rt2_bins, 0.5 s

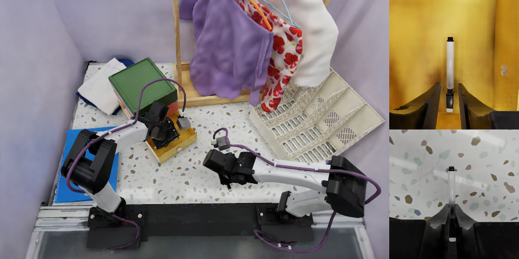R 138 -93 67, 45 10 -89, 29 -96 4, 8. L 298 140 32, 28 -35 -89, -87 -48 -9, 26. Camera -157 31 973, 48 -1 -88, -1 -100 1

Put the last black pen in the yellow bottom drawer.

0 128 128 128 129 128 128 255 128 128 128 128 128 128 178
